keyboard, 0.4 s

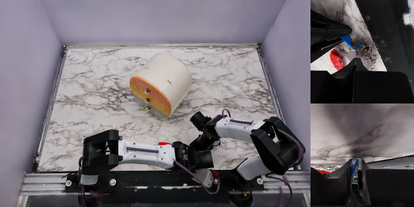R 144 954 259, -31 92 -26, 65 1 -76, 11. L 104 912 233, 25 96 14, -43 24 -87, 2. Camera 965, 0 87 49, 100 0 0

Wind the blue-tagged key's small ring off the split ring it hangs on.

R> a1 s1 x1 L> a2 f12 s3 i1 q1 j4 x2
